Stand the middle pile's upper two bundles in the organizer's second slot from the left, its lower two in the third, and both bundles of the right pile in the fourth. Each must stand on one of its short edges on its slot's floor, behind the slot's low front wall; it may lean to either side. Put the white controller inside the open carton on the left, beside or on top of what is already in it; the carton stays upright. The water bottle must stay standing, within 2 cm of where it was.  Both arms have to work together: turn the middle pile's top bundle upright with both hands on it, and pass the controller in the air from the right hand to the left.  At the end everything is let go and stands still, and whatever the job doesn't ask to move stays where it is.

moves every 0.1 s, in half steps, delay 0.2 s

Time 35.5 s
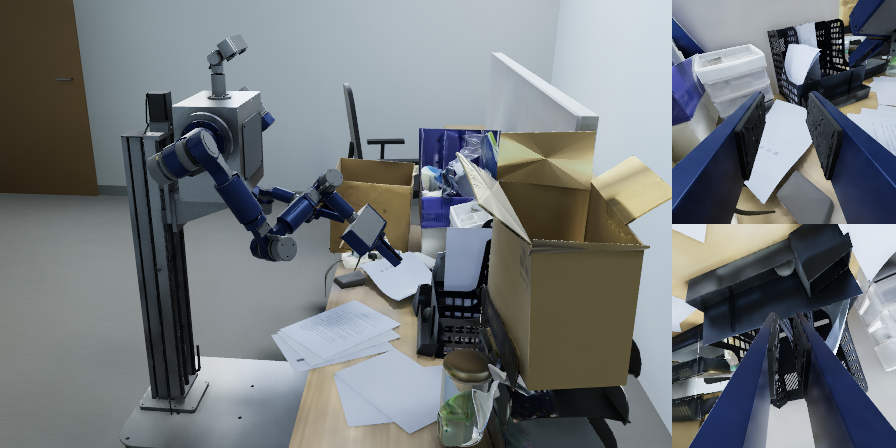C520 R546682678573567487538476589011e455651629 L511670747589517457454516412031e392652832

R428528506527520475508
R426528506527518475510
R426528506527516475508
R422528506527512475509
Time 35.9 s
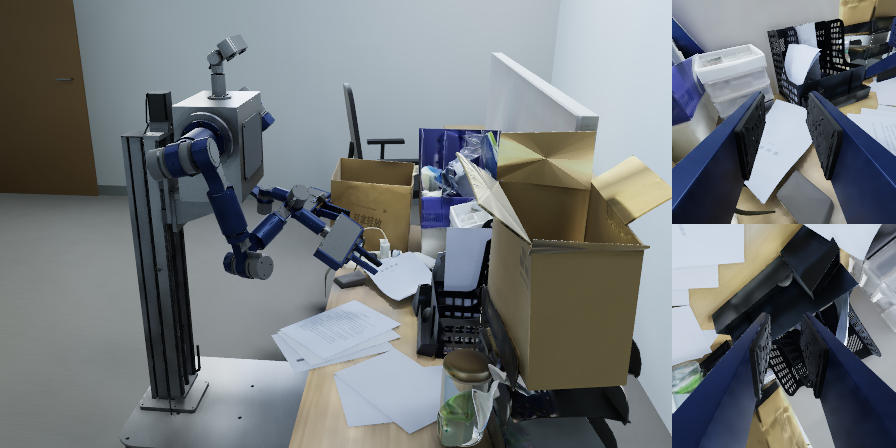C520 R531688680583555486545449573025e438661627 L511670747589517457454516412031e392652832

R420528507530508477507
R422526504532506478510
R424524502530504481508
R424524502532504482509
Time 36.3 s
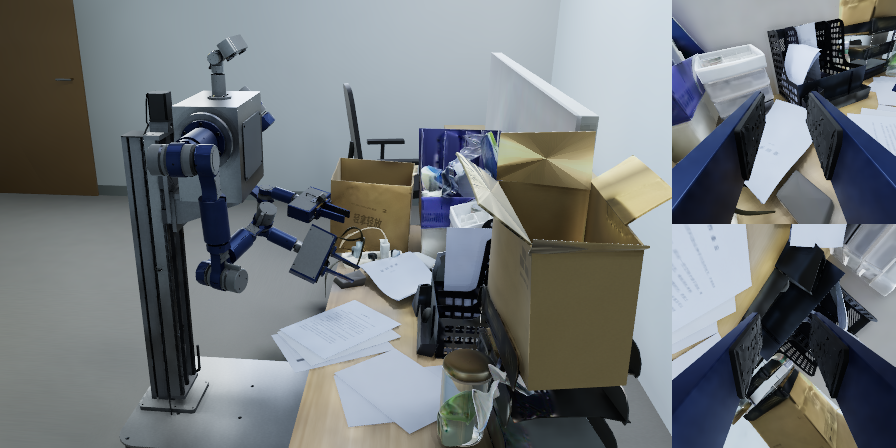C520 R514693681591541490539426554039e421666622 L511670747589517457454516412031e392652832

R424522502534504482507
R424520500534504484510
R426520500534502484508
R428520500535502486500
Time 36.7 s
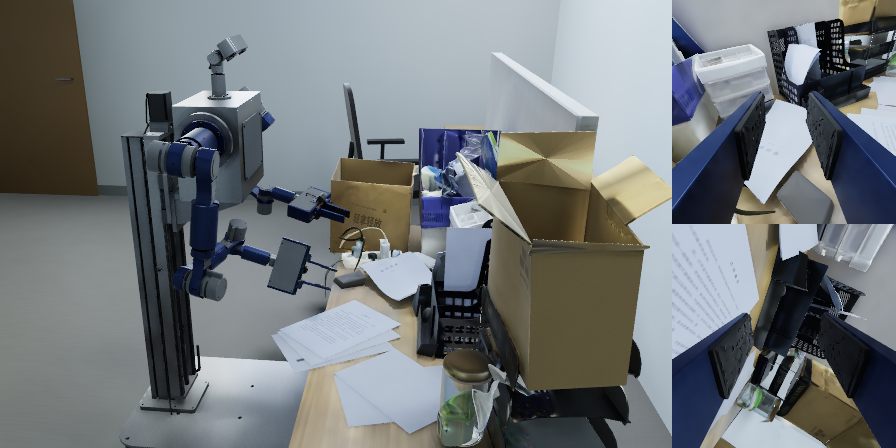C520 R498697682596529495529409530053e409668616 L511670747589517457454516412031e392652832

R428518500535502486500
R432516499535502488500
R434516501533502490500
R448512500525502493500
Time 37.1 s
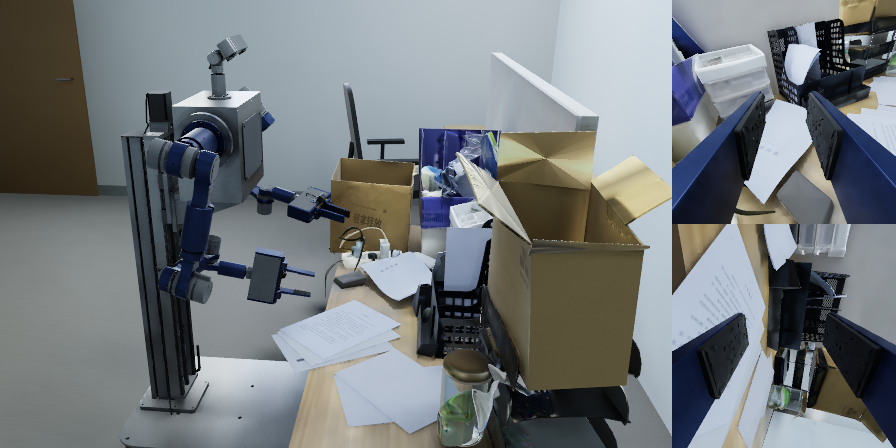C520 R482701682598519500519402502058e400667614 L511670747589517457454516412031e392652832

R462508500519502494500
R482504500510500497500
hold
hold
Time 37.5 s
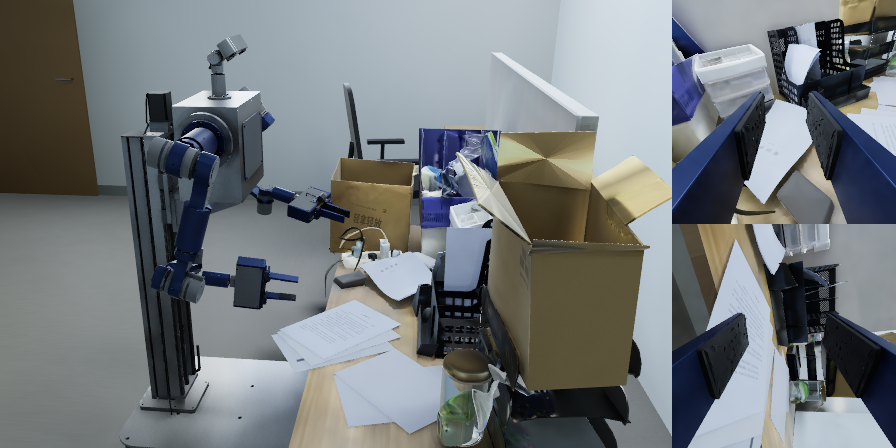C520 R472704681599514502514402484058e396666614 L511670747589517457454516412031e392652832

hold
hold
R503536506500502500500
R507572509
R513580507
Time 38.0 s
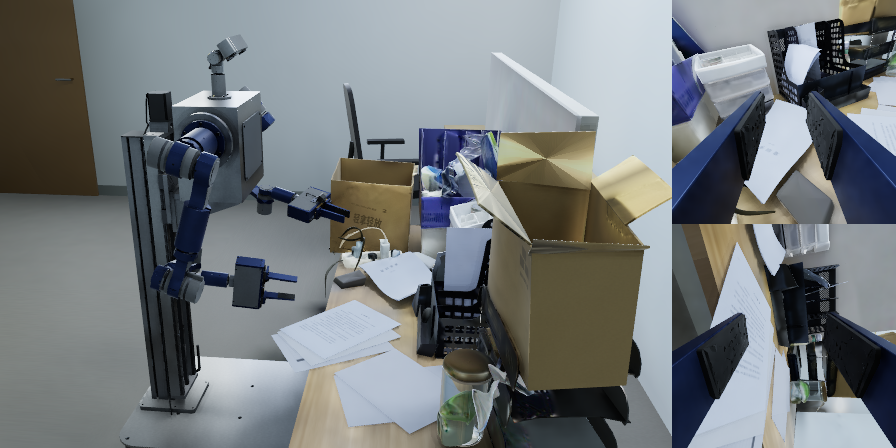C520 R471706681599514502514402484058e396666616 L511670747589517457454516412031e392652832

R516584502
R536558500
R554530498
R554512498
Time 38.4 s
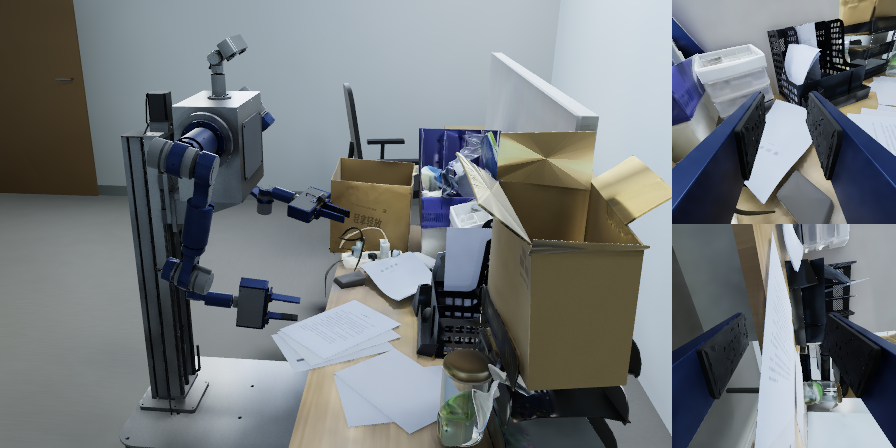C520 R474723682599514501514402484058e400666627 L511670747589517457454516412031e392652832

R548504499
R528498499500502498487
R508494499500502498487
R500486502500500500477
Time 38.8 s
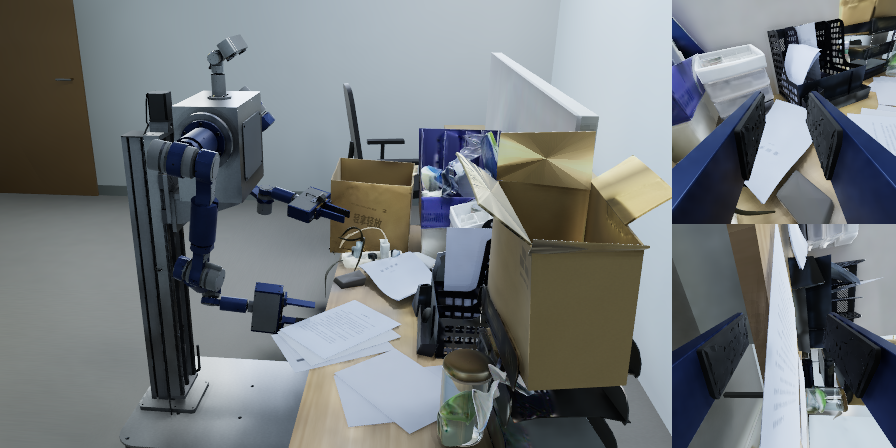C520 R485725682599513501513402484054e406666629 L511670747589517457454516412031e392652832

R498480502500500500480
R500478498500500500475
R502478498500500500480
R502482498500500500484
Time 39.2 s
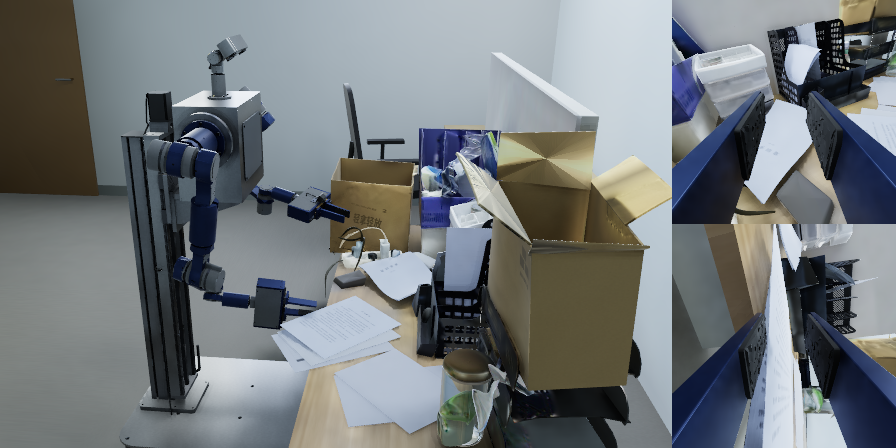C520 R486721683599512500512402484022e406666628 L511670747589517457454516412031e392652832

R502486496500500500489
R500494498
hold
hold
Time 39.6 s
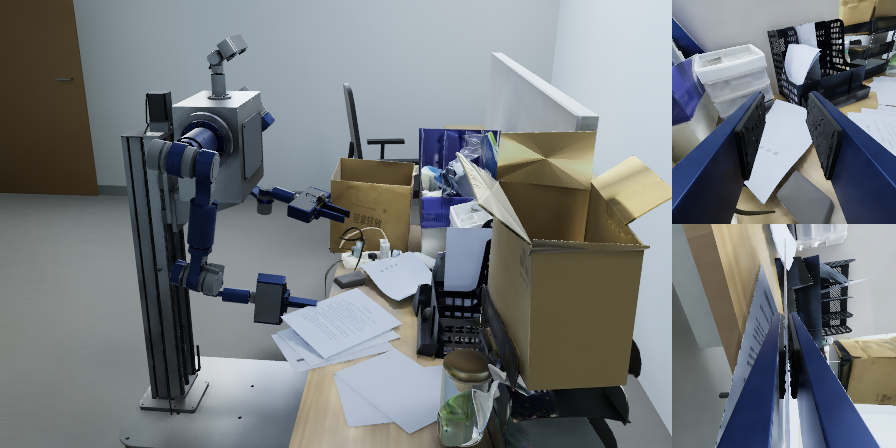C520 R487717682599512500512402484002e406667624 L511670747589517457454516412031e392652832

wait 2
R502482498498498502499
R506464497494496503499
R513444493486496502499
R521426488478494500499
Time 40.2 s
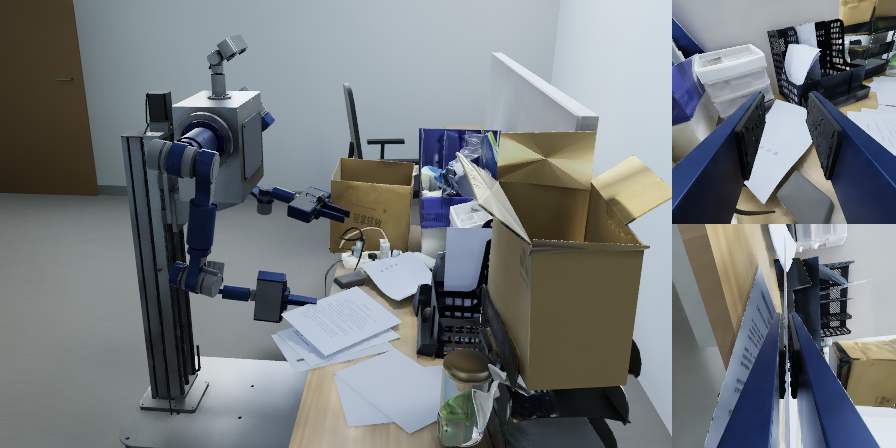C520 R487715682599513501513402486002e405667621 L511670747589517457454516412031e392652832

R534428482472490499499
R544434479465490496499
R548444477459490494499
R550454476457490495499
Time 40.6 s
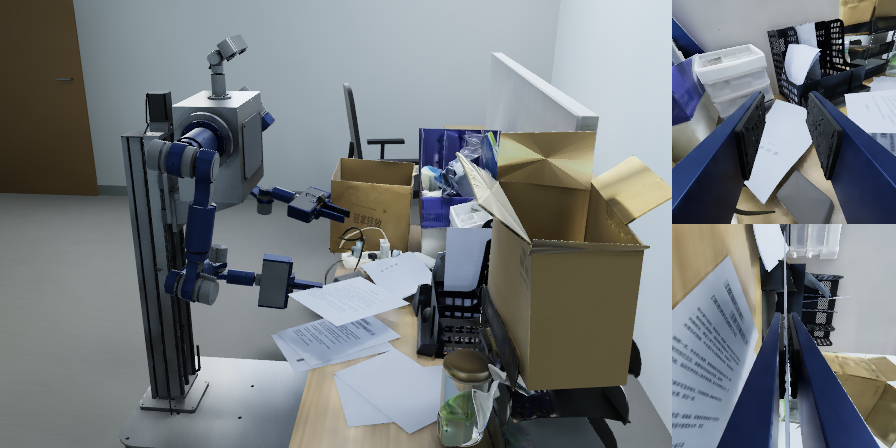C520 R492700679599514504513401506002e406667609 L511670747589517457454516412031e392652832

R552462478457490497499
R550468480456490501499
R546468483458492503499
R543470485458494505499
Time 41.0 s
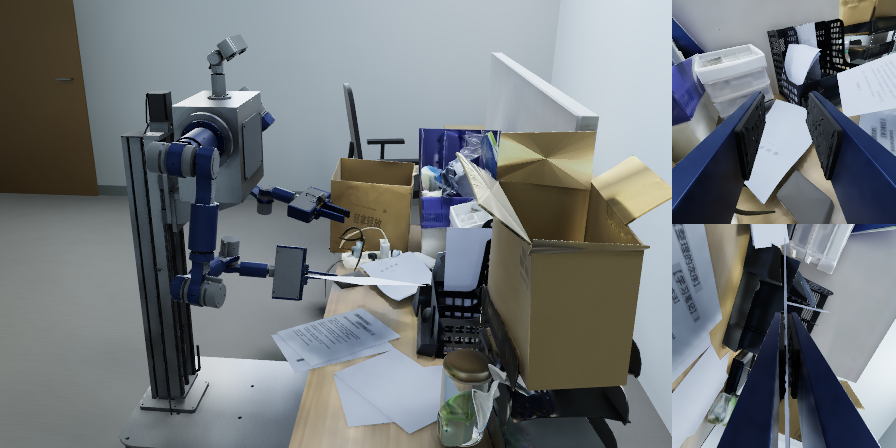C520 R503691675599513508509409540002e412666601 L511670747589517457454516412031e392652832

R541470488458496507499
R539470488459496509499
R539466490461496510499
R541464491461498508499
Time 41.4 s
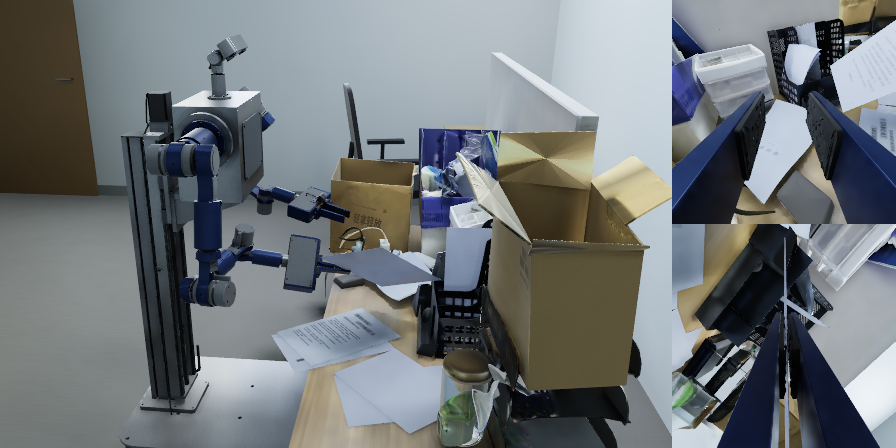C520 R512684672598520507510428569002e420665598 L511670747589517457454516412031e392652832

R551454492458494503499
R560444494460490500499
R560434499462490504499
R559428506467492510499
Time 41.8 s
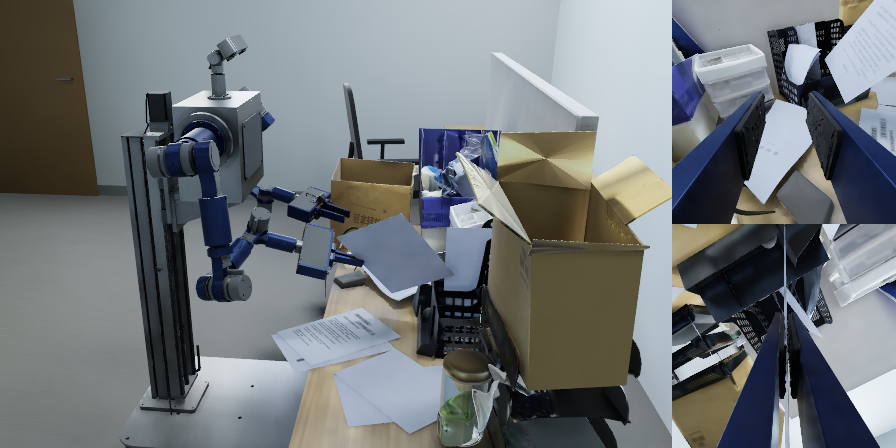C520 R522676669596527503510455589002e431663599 L511670747589517457454516412031e392652832

R558426512470496517499
R558426516470498523499
R568428519475500525499
R576434516479502524499e585438579
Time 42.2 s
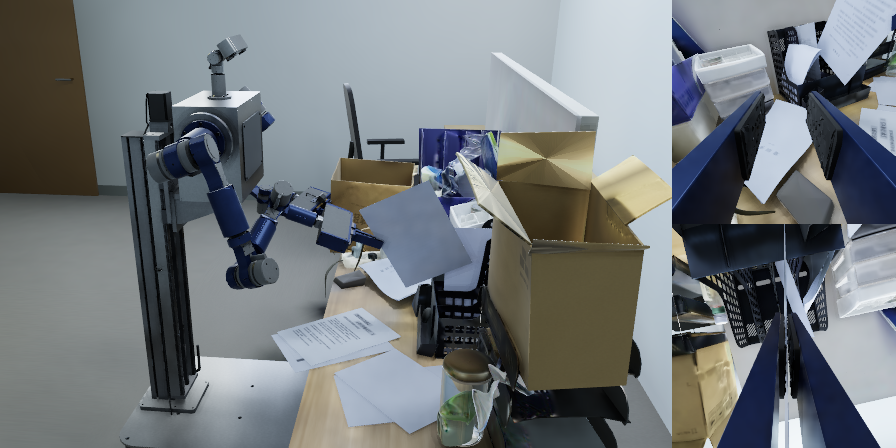C520 R535661670593538499508482598002e448656605 L511670747589517457454516412031e392652832

R587452509486500520499e567440559
R595466504492500515499
R592492494494502515499
R588510494498500516499
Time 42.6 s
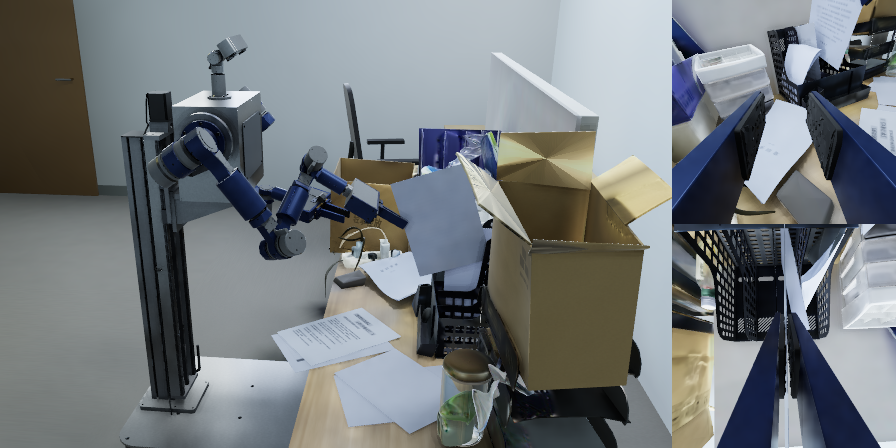C520 R553650673585552493510498599002e465644620 L511670747589517457454516412031e392652832

R576534494500500518499
R564552495500502520499
R550578499500502522499
R542598497498500522499
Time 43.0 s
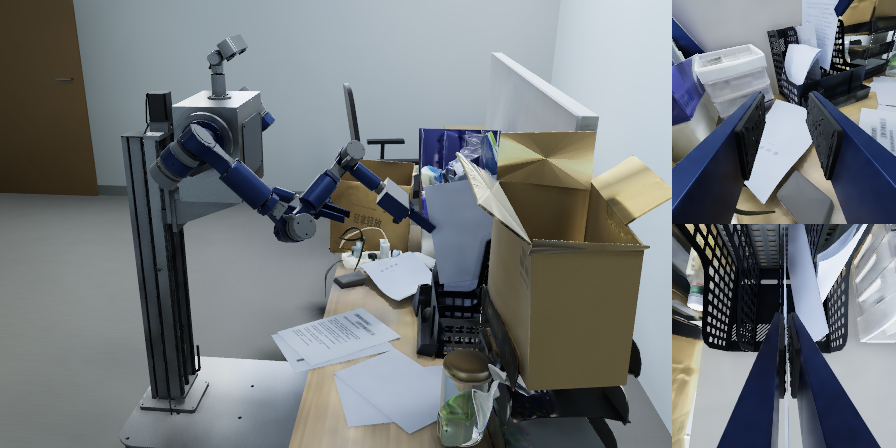C520 R571655671577563491511502599002e473635625 L511670747589517457454516412031e392652832

R530596499498500518499
R520590500500500514499
R512564501499500510499
R508544499499500506499
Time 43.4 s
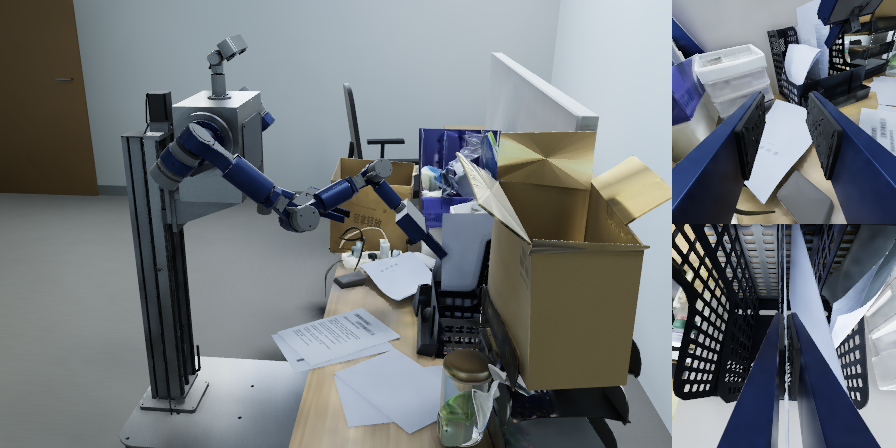C520 R579675670567574490510504599002e475630630 L511670747589517457454516412031e392652832

R506530503
R504526502498500502499
R502514500
hold
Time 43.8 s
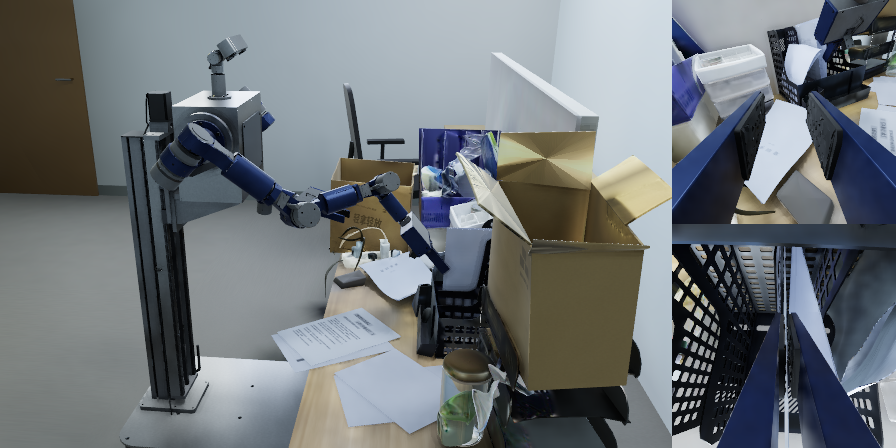C520 R581685670564576489510506599002e476628633 L511670747589517457454516412031e392652832

hold
hold
R500500500502500500514
R500500500500500500508
hold
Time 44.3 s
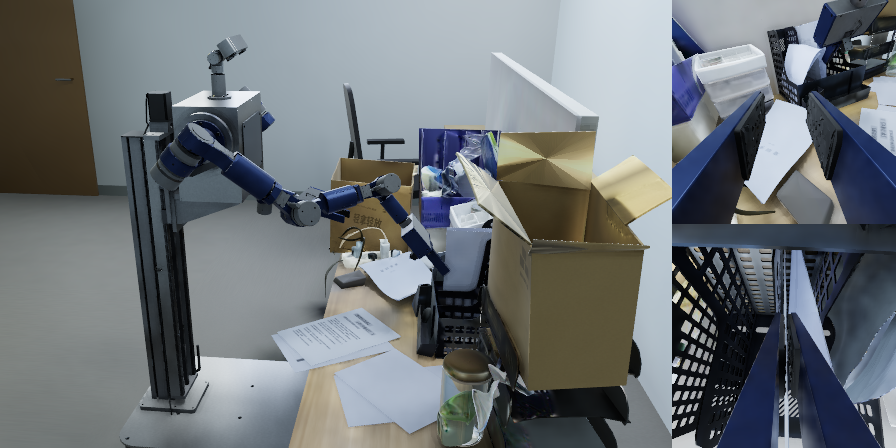C520 R581685671564577489510506599006e476628634 L511670747589517457454516412031e392652832

hold
hold
hold
hold
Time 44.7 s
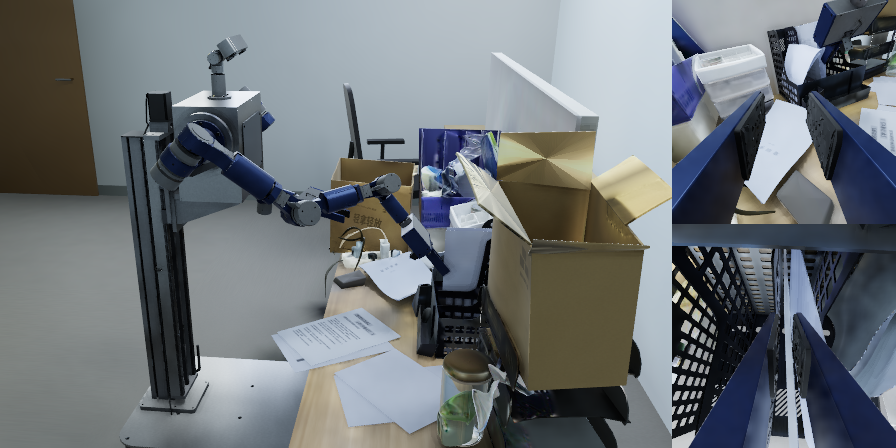C520 R581685671563577489510506599009e475628634 L511670747589517457454516412031e392652832

R480496502502502500500
R460494504
R435498509503512494500
R413498513507520489500
R407504516510526485500
R411508518514532480500
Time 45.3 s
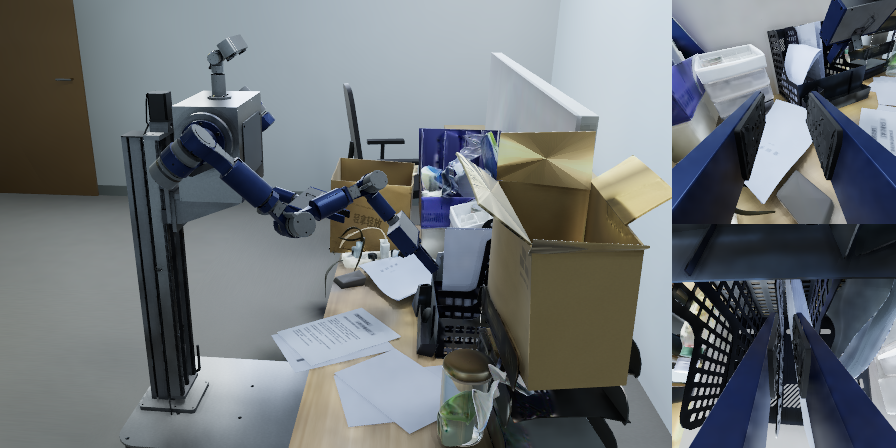C520 R570684672565574487517502598009e470636632 L511670747589517457454516412031e392652832

R415512517516532478500
R421514517518532476500
R423516514519532474506
R423516512519530474506
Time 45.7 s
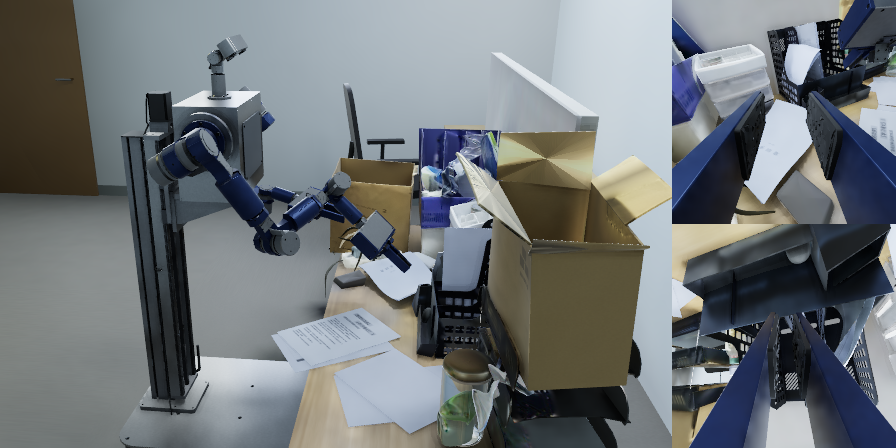C520 R552685676572565478540487591009e457648634 L511670747589517457454516412031e392652832

R425518510521524472509
R425518510521522470508
R422520506523518469510
R422520504525514469508
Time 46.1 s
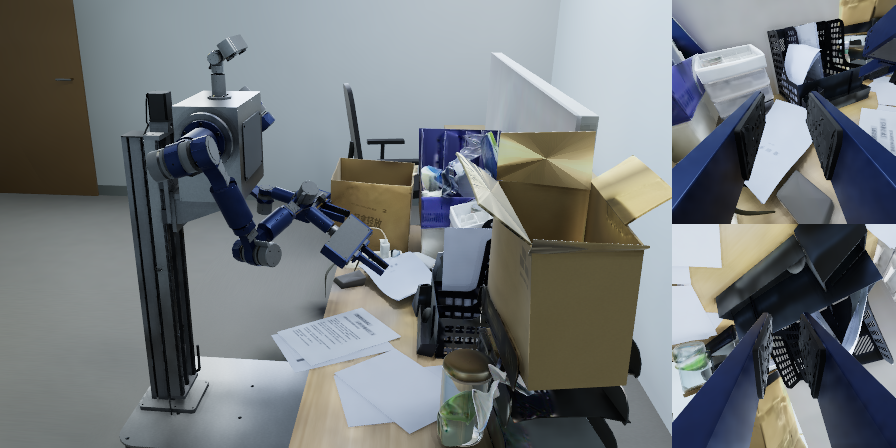C520 R535688679580553471553462576021e443656637 L511670747589517457454516412031e392652832

R420520501525512469509
R419520499527508471508
R419522499531506472510
R419524497533504474508
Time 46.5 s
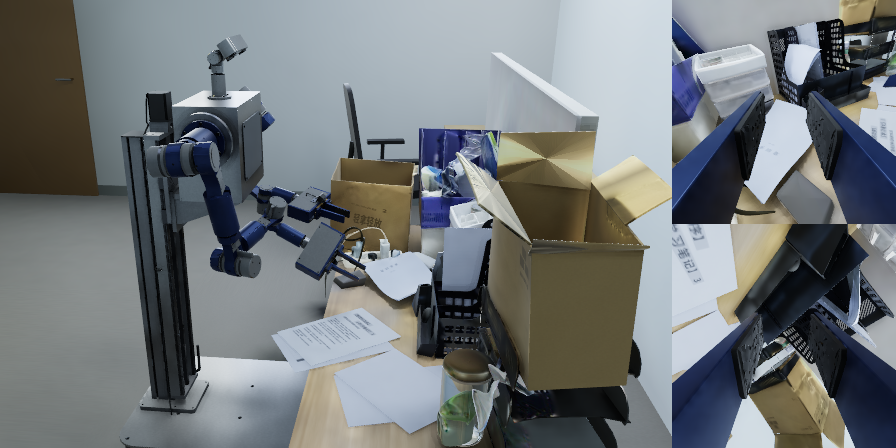C520 R518692680588538471548435559035e429662635 L511670747589517457454516412031e392652832

R421522495534502476509
R423522494536500478507
R425522494536498480510
R425520494536496480508e444506468
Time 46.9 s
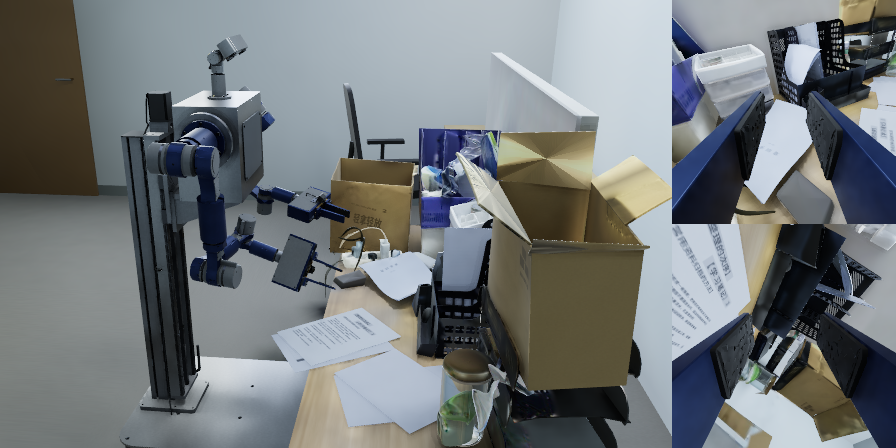C520 R501696679594527477534413537049e416666628 L511670747589517457454516412031e392652832

R427520494538496482500e448504469
R427522494540496484500
R431520493539494486500
R435518493535494488500
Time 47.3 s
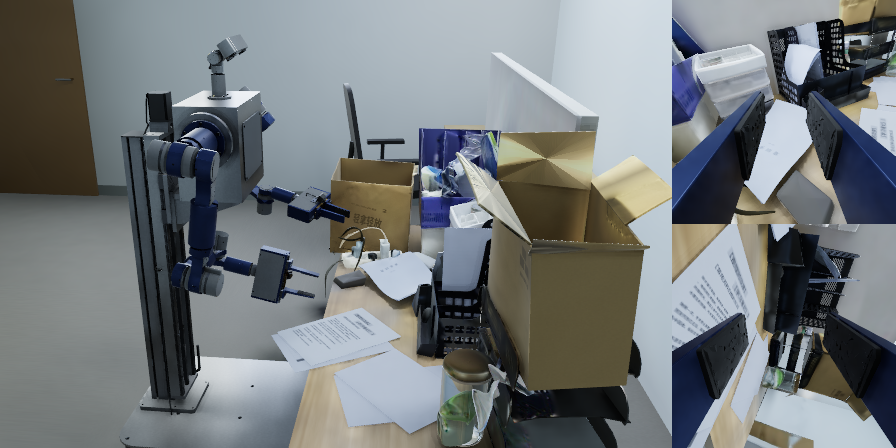C520 R485700678597518486519402508058e406667621 L511670747589517457454516412031e392652832

R451514495527496491500
R464510498519496494500
R482506498510498497500
R496502498
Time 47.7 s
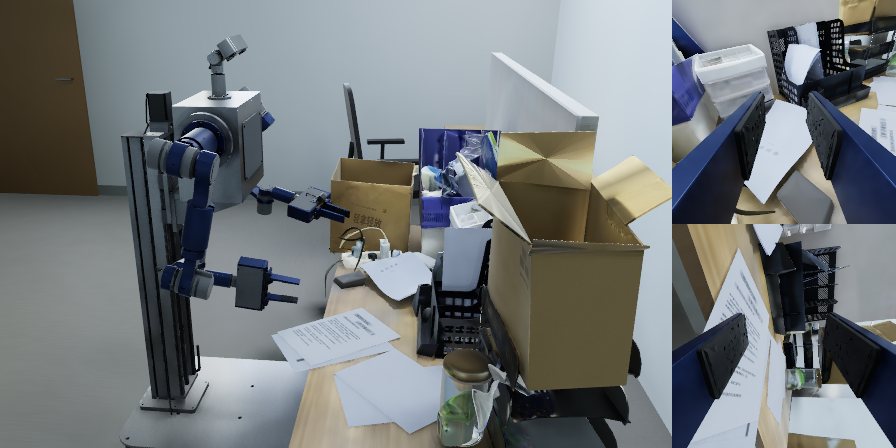C520 R473704677599512493511402484058e401667617 L511670747589517457454516412031e392652832

hold
hold
R505534506
R509568509
R513580505
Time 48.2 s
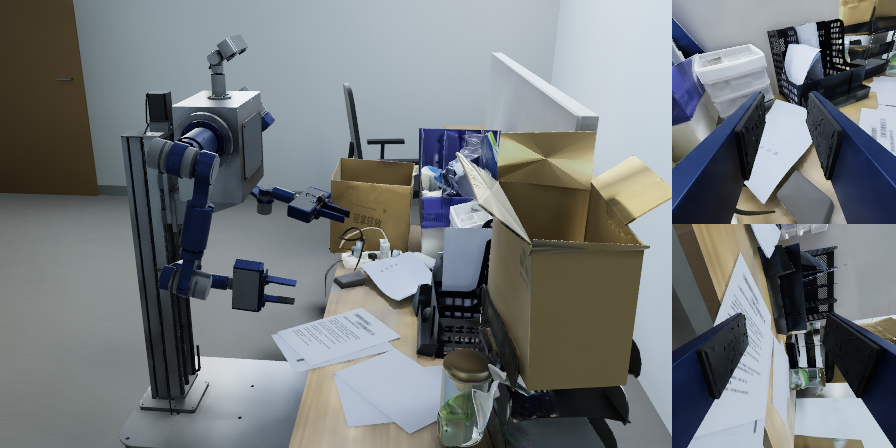C520 R471706676599512494510402482058e400667618 L511670747589517457454516412031e392652832

R516584500
R538558498
R558530496
R558512494
